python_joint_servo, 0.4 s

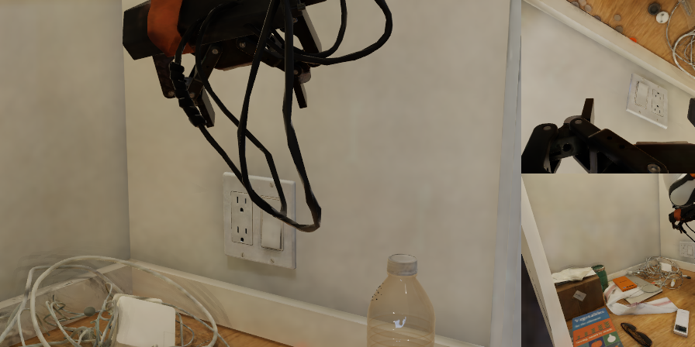R joints -4 24 -7 -92 -35 126 58, 702 -225 314, 16 -52 -84, 77 60 -23, 88. Camera 106 330 428, 71 -67 -21, -69 -73 0
arm.servo_j([-0.070, 0.410, -0.121, -1.608, -0.612, 2.206, 1.008])
arm.gripper.move(0.088)

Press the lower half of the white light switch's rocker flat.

arm.servo_j([-0.101, 0.798, -0.164, -1.276, -0.888, 2.352, 1.455])
